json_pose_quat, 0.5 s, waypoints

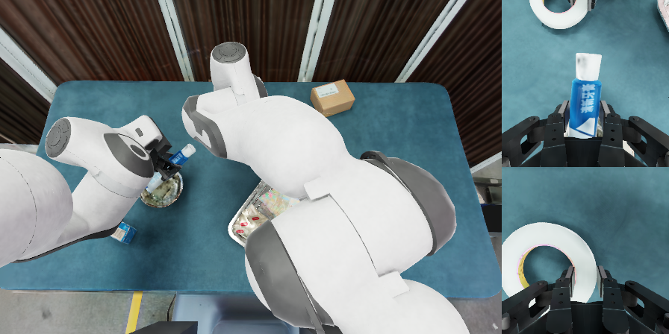R 638 36 50, 2 2 -100, -94 -35 -2, 26. L 505 202 110, 25 -31 -92, -80 -60 -2, 35. Camera 199 -19 834, 37 1 -93, 0 -100 -1
{"right": {"position": [0.638, 0.036, 0.050], "rotation": [0.013, -0.821, 0.571, -0.001], "gripper": 0.026}, "left": {"position": [0.505, 0.202, 0.110], "rotation": [0.083, 0.875, -0.439, 0.186], "gripper": 0.035}}

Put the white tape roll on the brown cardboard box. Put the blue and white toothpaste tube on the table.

{"right": {"position": [0.676, -0.123, 0.112], "rotation": [0.000, -0.873, 0.487, 0.000], "gripper": 0.000}, "left": {"position": [0.570, 0.316, 0.144], "rotation": [0.054, 0.932, -0.342, 0.109], "gripper": 0.000}}
